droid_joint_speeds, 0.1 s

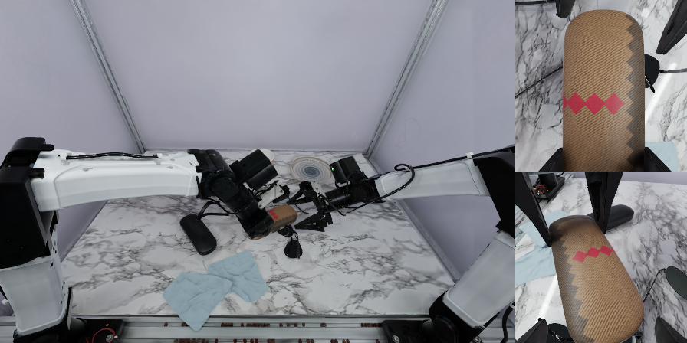R joints 25 100 51 -6 -61 -52, 269 -116 109, -10 91 -40, 99 12 2, 83. L joints -60 112 92 -46 1 0, 227 -13 121, 20 -37 -91, -87 -49 0, 60. Camera -94 0 571, 77 -1 -64, 0 -100 1

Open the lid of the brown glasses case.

[0.07, 0.08, 0.01, 0.14, 0.02, 0.08, 0.13, 0.00, 0.00, 0.00, -0.01, 0.00, 0.00, 0.43]
